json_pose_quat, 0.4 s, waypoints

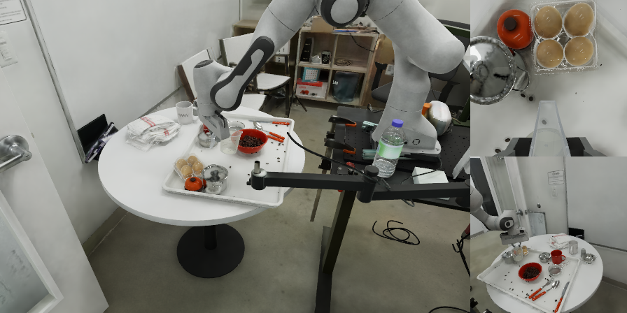R 633 154 160, -10 -2 -99, 72 -69 -6, 24. Camera 260 1083 770, 25 -78 -58, -95 -30 0
{"arm": {"position": [0.633, 0.154, 0.160], "rotation": [0.009, -0.917, -0.395, 0.050], "gripper": 0.024}}

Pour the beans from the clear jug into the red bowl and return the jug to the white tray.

{"arm": {"position": [0.653, 0.136, 0.105], "rotation": [-0.048, -0.928, -0.348, 0.127], "gripper": 0.000}}
